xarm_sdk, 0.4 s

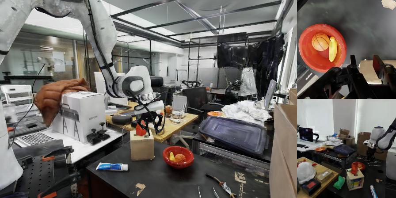R 587 -2 227, 17 -11 -98, -83 52 -20, 33. Camera 173 -567 551, 56 81 -20, 82 -57 -1
arm.set_servo_cartesian([587.4, -1.7, 227.5, -168.4, -0.1, -122.0])
arm.set_gripper_position(325)

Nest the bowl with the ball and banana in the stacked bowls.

arm.set_servo_cartesian([570.7, 2.2, 240.8, -170.8, -0.1, -120.0])
arm.set_gripper_position(327)
